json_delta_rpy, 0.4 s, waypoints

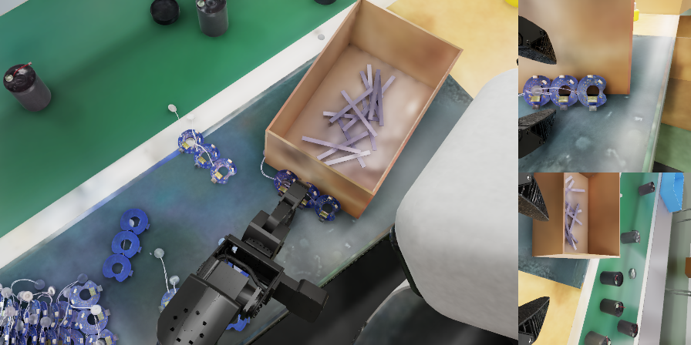R 261 -446 222, 75 31 -58, 37 -93 -2, 92. L 304 -48 42, 26 -77 -57, -19 54 -82, 59. Camera 130 169 958, 26 -20 -95, -60 -80 0

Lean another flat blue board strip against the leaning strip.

{"left": {"position": {"x": 80.2, "y": 47.7, "z": 8.8}, "rotation": {"roll": 24.7, "pitch": 5.6, "yaw": -2.6}, "grip": 0.70}}
